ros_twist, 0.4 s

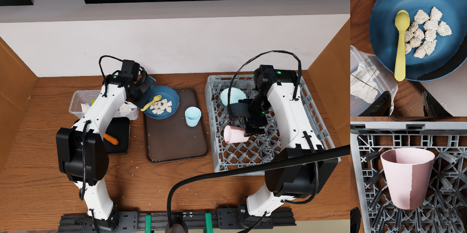R 312 -264 211, -1 12 -99, 100 -1 -2, 91. L 466 134 170, 40 -16 -90, -59 -80 -11, 28. Camera -13 2 849, 50 -1 -87, -3 -100 -1

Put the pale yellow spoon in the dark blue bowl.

right_twist: {linear: {x: 0.000, y: 0.000, z: 0.000}, angular: {x: 0.00, y: 0.00, z: 0.00}}
right_gripper: {position: 0.091}
left_twist: {linear: {x: -0.038, y: 0.010, z: 0.037}, angular: {x: -0.04, y: -0.08, z: 0.00}}
left_gripper: {position: 0.028}
